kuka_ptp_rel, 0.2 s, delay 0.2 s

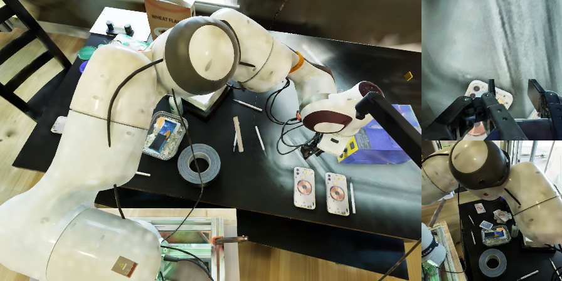R joints -17 64 -53 -96 59 127 72, 304 -584 66, -3 -2 -100, 27 -96 1, 44. Camera -10 -188 809, 44 -3 -90, 0 -100 4

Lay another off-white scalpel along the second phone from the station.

PTP_REL {A1 3.64, A2 -1.01, A3 1.91, A4 0.29, A5 -1.94, A6 1.32, A7 -3.77}
GRIP(60.4)
